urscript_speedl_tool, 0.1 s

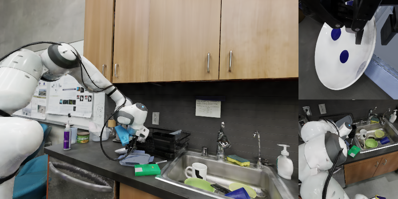R -127 328 943, -25 85 46, 50 52 -70, 30. Camera 504, 0 0 100, 100 -4 0

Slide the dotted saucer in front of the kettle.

speedl(in_tool([0.000, 0.000, 0.000, 0.03, -0.03, 0.01]), a=5)
rq_move(169)
